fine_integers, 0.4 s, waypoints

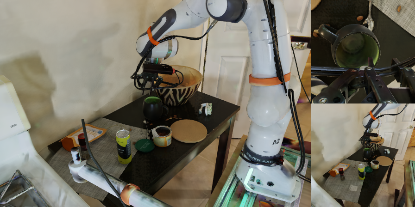R 594 -130 158, 14 14 -98, 70 69 19, 33. Camera -83 789 778, 48 -71 -52, -83 -56 -1
59377,-13012,15826,11809,28182,2785,3346

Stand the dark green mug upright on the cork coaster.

60021,-11856,9525,11844,28105,2812,3375
